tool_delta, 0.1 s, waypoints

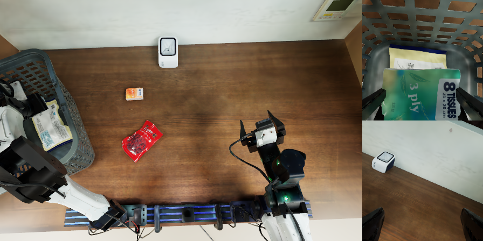R 224 649 246, -19 14 97, 92 -33 23, 79. L -554 756 338, -26 85 45, 85 -2 52, 65. Camera 895, -1 94 35, 100 1 0

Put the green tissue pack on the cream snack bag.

R499500500499500500501 L472490546503498497495
